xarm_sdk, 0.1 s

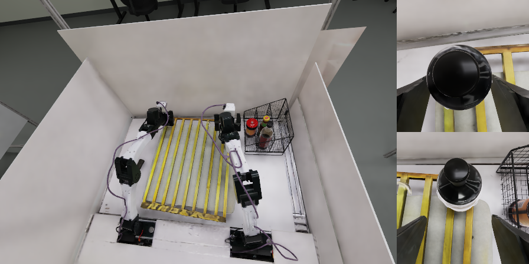R 576 -188 188, 85 0 -52, 0 -100 1, 88. L 644 206 146, 84 -11 -53, -13 -99 0, 78. Camera -12 -196 1064, 51 17 -84, 9 -99 -14
right.set_servo_cartesian([576.2, -187.9, 188.5, 179.2, -58.5, 0.9])
right.set_gripper_position(818)
left.set_servo_cartesian([643.6, 206.2, 145.7, 179.8, -58.2, -7.3])
left.set_gripper_position(719)

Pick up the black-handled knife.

right.set_servo_cartesian([573.2, -187.9, 193.3, 179.3, -58.7, 0.4])
right.set_gripper_position(815)
left.set_gripper_position(724)
